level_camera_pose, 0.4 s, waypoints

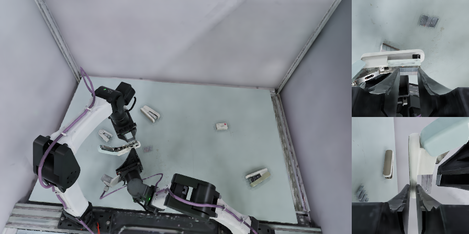R -164 832 361, -45 1 89, 1 -100 1, 9. L -170 781 403, 5 100 8, 89 -8 44, 24. Camera 938, 2 84 54, 100 -2 0
R459708340455501589501400501009 L457695351505600508589492544024

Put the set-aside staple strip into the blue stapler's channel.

R459708340455501589501400501000 L457696350504600506589494545000
